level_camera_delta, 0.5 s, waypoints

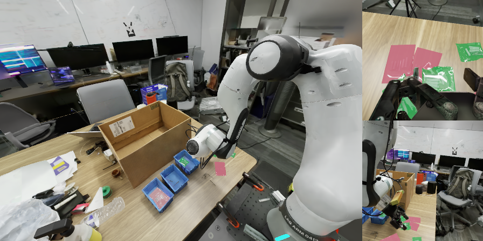R 188 694 599, 48 69 54, 75 1 -67, 75. Camera 738, -3 59 81, 100 5 0

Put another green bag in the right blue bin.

R497515499498499500501
